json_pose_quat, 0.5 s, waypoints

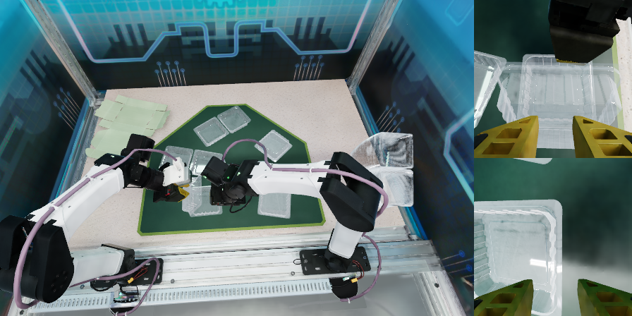R 200 25 47, 20 28 -94, 6 -96 -28, 32. L 209 131 113, 4 -68 -73, -100 -6 0, 25. Camera -136 -6 824, 53 -3 -85, -6 -100 0
{"right": {"position": [0.200, 0.025, 0.047], "rotation": [0.143, -0.984, -0.013, -0.103], "gripper": 0.032}, "left": {"position": [0.209, 0.131, 0.113], "rotation": [0.253, 0.675, -0.639, 0.269], "gripper": 0.025}}

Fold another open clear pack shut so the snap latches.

{"right": {"position": [0.208, 0.032, 0.058], "rotation": [0.159, -0.980, -0.012, -0.121]}}
